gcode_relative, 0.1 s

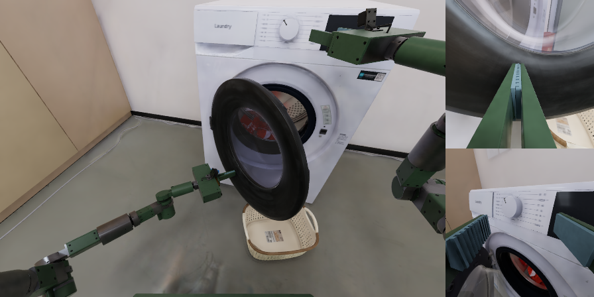R 651 -255 808, 92 38 -1, 38 -92 -1, 77. L 641 -36 313, 38 -92 -1, -92 -38 0, 0. Base. Camera 139 -2 893, 75 1 -66, 0 -100 0

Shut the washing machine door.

T1 G91 G1 X7.2 Y17.2 Z2.3 A-0.6 B0.1 C-4.5 S77.2
T2 G91 G1 X9.8 Y-13.0 Z-0.5 A0.3 B-0.1 C2.0 S0.5
